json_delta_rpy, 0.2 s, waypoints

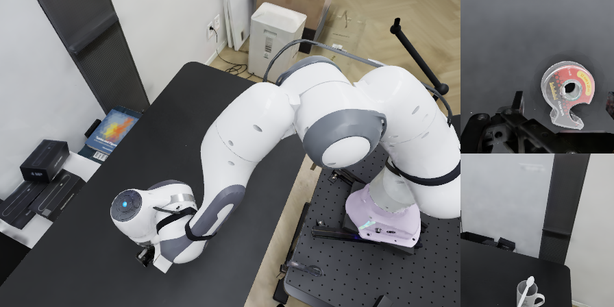R 550 356 52, -3 0 -100, 15 99 0, 88. Camera 281 455 944, 21 -47 -86, -91 -41 0

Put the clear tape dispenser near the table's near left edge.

{"arm": {"position": {"x": 7.7, "y": 9.6, "z": -23.4}, "rotation": {"roll": -0.3, "pitch": -1.4, "yaw": -1.1}}}
